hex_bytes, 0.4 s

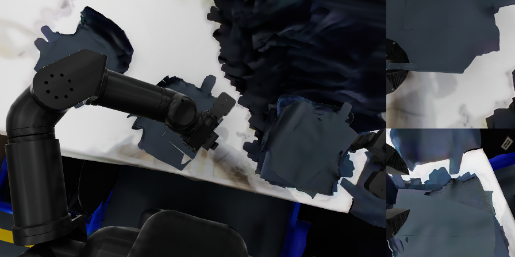R 464 808 129, 6 99 8, -81 0 58, 48. L 32 951 189, 6 100 7, 77 0 -64, 9. Camera 992, 0 97 23, 100 0 0

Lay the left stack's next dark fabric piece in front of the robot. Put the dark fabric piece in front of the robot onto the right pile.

8027F88067FF80A8017908228878A68087F57FB9F6
